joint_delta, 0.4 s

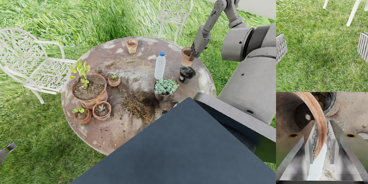R joints -114 52 149 -110 63 115 123, 370 -702 263, 12 -11 -99, -75 64 -17, 12. L joints 74 105 -97 -70 12 35 -20, 602 453 42, 73 2 -68, 2 -100 -1, 81. Torso joints 194. Base. Head -36 54. Camera 47 -36 817, 45 -35 -82, -59 -81 1

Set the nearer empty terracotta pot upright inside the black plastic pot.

R464506493511505456486492 B500500500 E501499
